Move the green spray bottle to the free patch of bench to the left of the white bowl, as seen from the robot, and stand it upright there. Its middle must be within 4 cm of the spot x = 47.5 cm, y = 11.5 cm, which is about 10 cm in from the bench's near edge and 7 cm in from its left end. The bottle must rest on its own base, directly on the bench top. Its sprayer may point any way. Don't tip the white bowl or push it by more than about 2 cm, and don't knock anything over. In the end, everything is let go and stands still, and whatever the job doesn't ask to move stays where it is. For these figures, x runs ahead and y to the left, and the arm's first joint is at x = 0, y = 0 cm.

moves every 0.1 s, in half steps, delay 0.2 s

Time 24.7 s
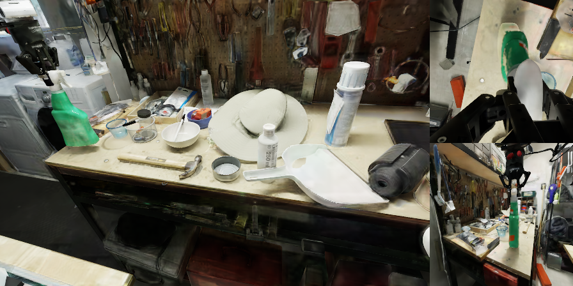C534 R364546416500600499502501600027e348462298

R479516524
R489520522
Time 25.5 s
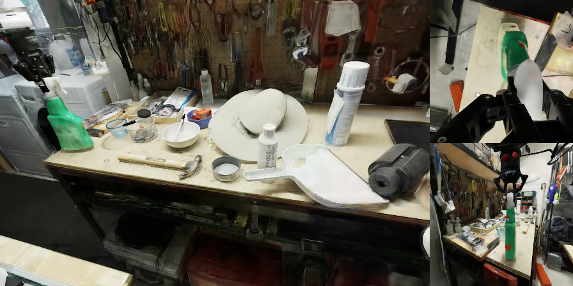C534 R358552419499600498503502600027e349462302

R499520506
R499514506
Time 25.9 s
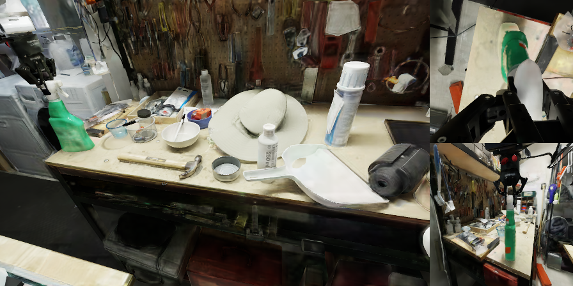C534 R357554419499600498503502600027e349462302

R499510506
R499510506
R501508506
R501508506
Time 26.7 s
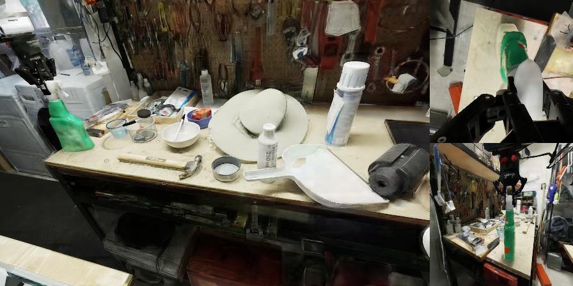C534 R357554420499600500505500600027e349462302

R504508501
R504508501
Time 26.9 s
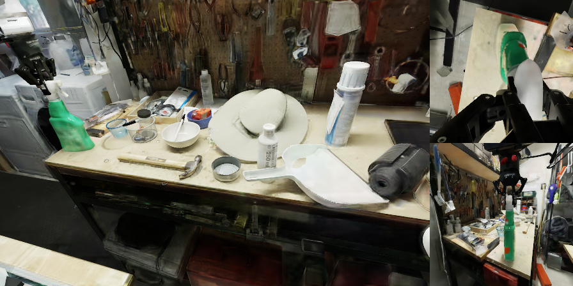C534 R357554419499600500505500600027e349462302

R504508501
R504508501
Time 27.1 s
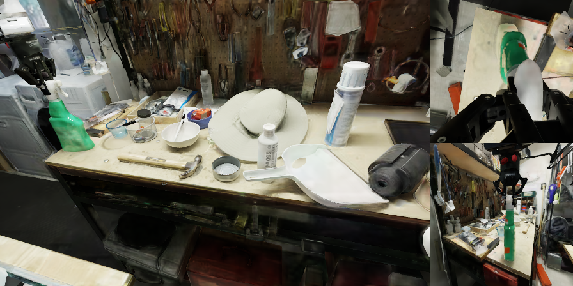C534 R357554419500600500505500600027e349462302

R504508503
R504508503500498500540
R504506503500498500540
R504506501500498500540
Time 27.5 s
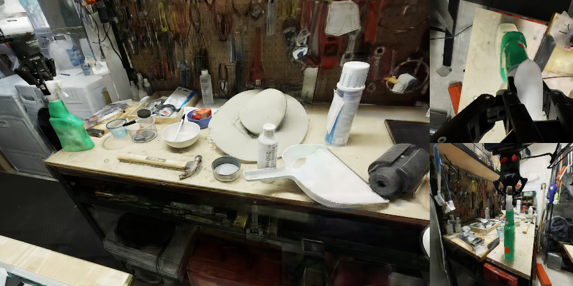C534 R357554419500600500505500600027e349462302

R501506494496498499540
R501498494496498499540
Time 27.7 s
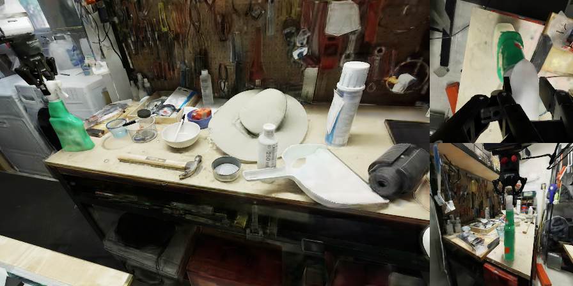C534 R357555420500600502505498600046e349462302

R501492494496498499532
R503474496498498500522
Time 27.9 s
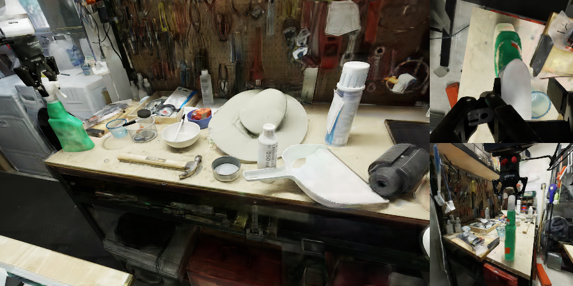C534 R357556420500600501505499600065e349462302

R503458496498498500513
R503434496
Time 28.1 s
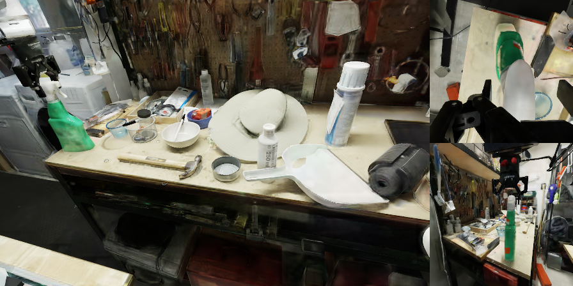C534 R357556420499600501505499600085e349462302

R501414494
R502400488
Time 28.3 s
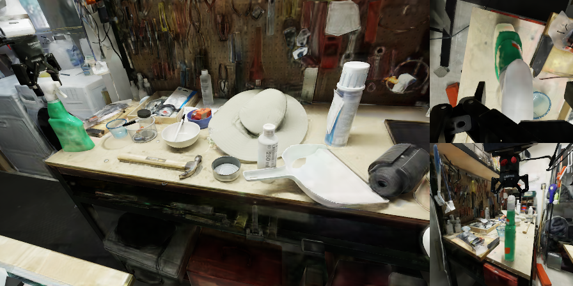C534 R357554421500600502505498600088e349462302

R503394486
R505404485
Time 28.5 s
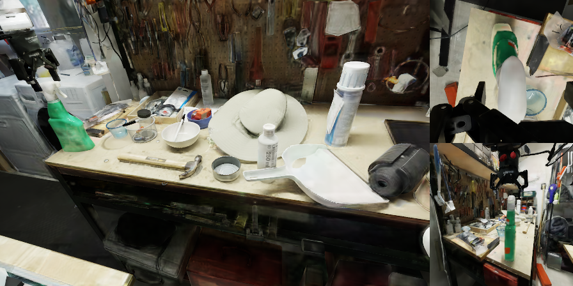C534 R357549422500600502505498600088e349462301

R505416485494500501500
R505442485494500501500
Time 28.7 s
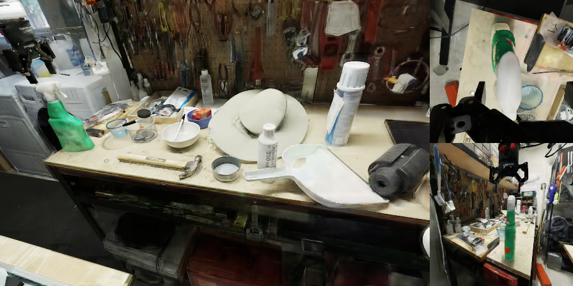C534 R357543422500600503505497600088e349462300

R505460485494500501500
R506474483494500501500
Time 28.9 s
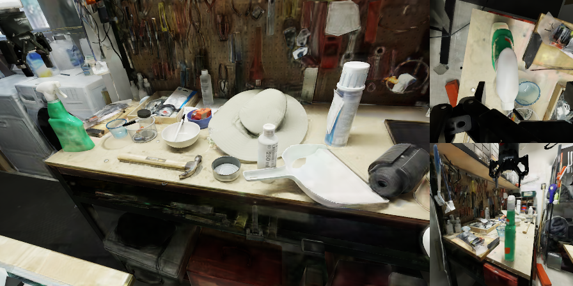C534 R357539422500600503505497600088e348462300

R506478483494500501500
R506478483494500501500
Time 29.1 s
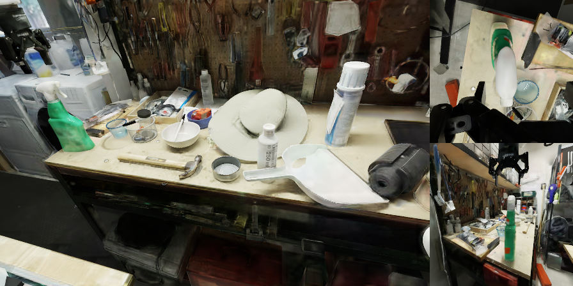C534 R357538422500600503505497600088e348462300

R505480487494498501500
R502486488
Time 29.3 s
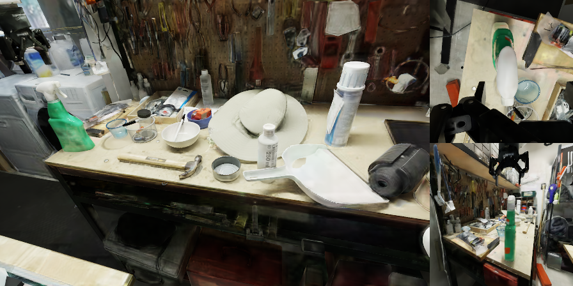C534 R357537421500600502505498600088e348462300

R502492492
R501498496
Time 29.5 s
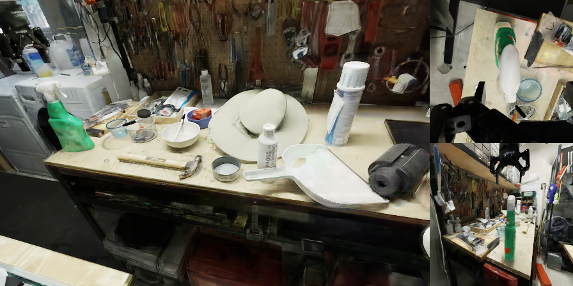C534 R357535420500600500505500600088e349462300

hold
hold
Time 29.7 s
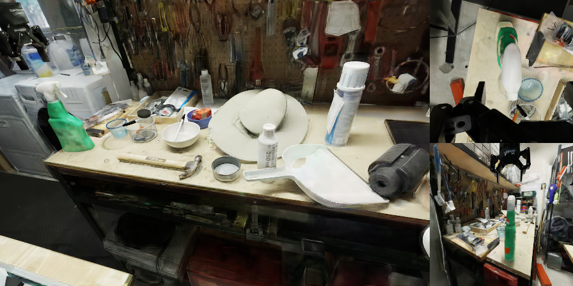C534 R357535420500600500504500600088e349462300

hold
hold
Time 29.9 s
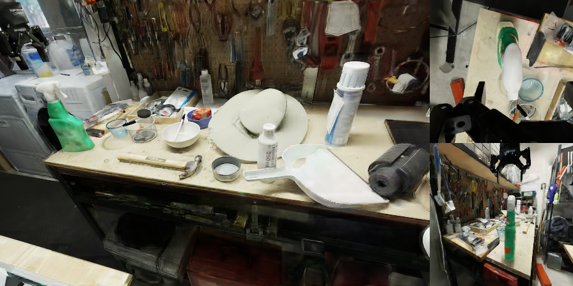C534 R357535420500600500504500600088e349462300

hold
hold
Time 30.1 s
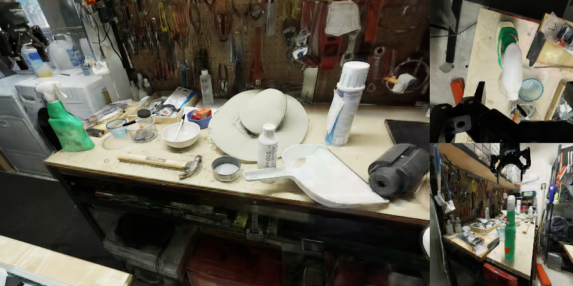C534 R357535420500600500504500600088e349462300

hold
hold
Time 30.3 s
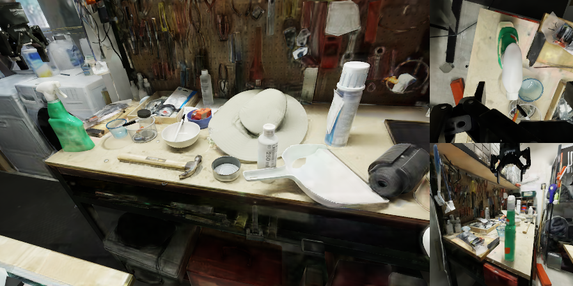C534 R357535420500600500504500600088e349462300

hold
hold
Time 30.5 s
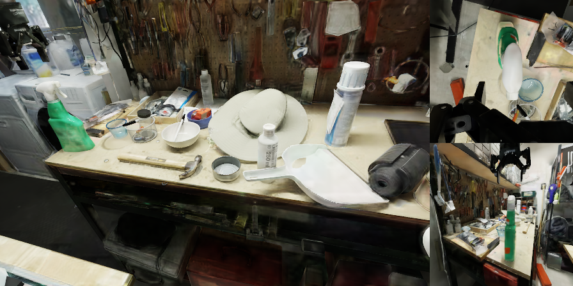C534 R357535420500600500504500600088e349462300

hold
hold
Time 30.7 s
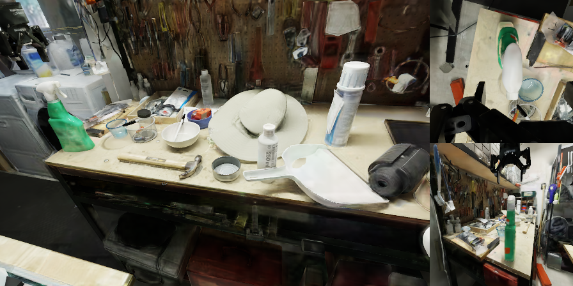C534 R357535420500600500504500600088e349462300

hold
hold
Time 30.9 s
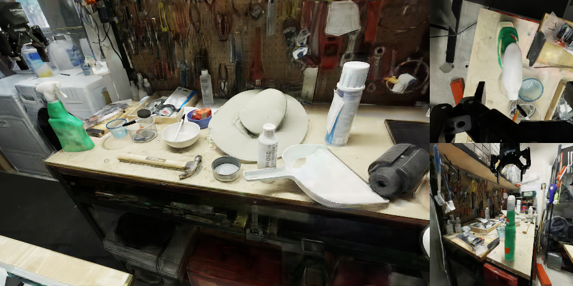C534 R357535420500600500504500600088e349462300

done
